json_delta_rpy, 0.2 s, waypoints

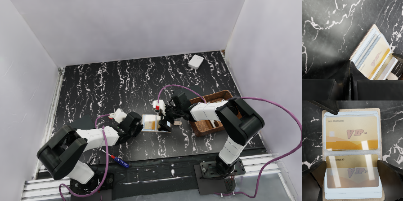R 268 -42 28, 12 80 -59, 99 -15 -1, 85. L 256 64 18, 63 -19 -75, 48 -66 58, 0. Camera -143 26 891, 54 -4 -84, -10 -99 -2

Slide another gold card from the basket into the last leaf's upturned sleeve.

{"right": {"position": {"x": 0.7, "y": -1.8, "z": -1.3}, "rotation": {"roll": -0.1, "pitch": 0.2, "yaw": -0.4}, "grip": 1.00}, "left": {"position": {"x": -5.7, "y": 8.3, "z": -7.7}, "rotation": {"roll": 2.1, "pitch": 1.5, "yaw": 0.0}}}
